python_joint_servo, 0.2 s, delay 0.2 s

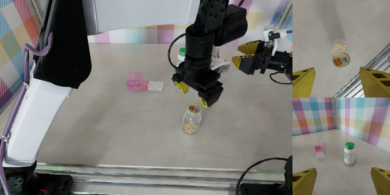R joints -19 106 45 42 -79 -18, 398 -269 165, 49 87 -7, 87 -49 -1, 77. L joints -62 128 123 -77 0 -12, 217 -105 138, 5 -12 -99, -76 -65 4, 64. Camera -150 5 479, 72 5 -69, 5 -100 -1
right.servo_j([-0.325, 1.846, 0.783, 0.728, -1.383, -0.307])
right.gripper.move(0.077)
left.servo_j([-1.082, 2.233, 2.146, -1.343, 0.005, -0.217])
left.gripper.move(0.064)

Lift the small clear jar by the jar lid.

right.gripper.move(0.078)
left.servo_j([-1.082, 2.230, 2.140, -1.344, -0.002, -0.216])
left.gripper.move(0.063)
